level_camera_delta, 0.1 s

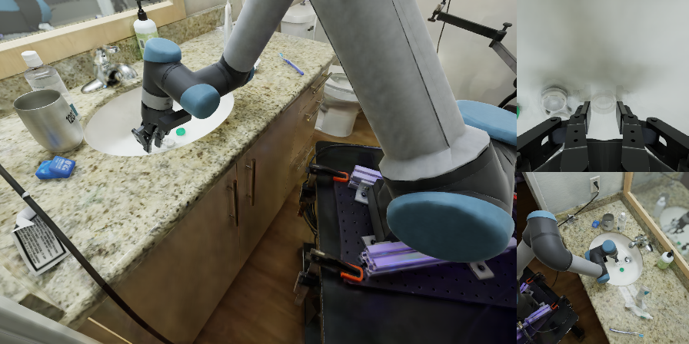R -295 487 573, -33 94 1, -51 -17 -84, 29. Camera 372, 3 72 69, 100 -4 0

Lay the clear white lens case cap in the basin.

R500504500500500500486
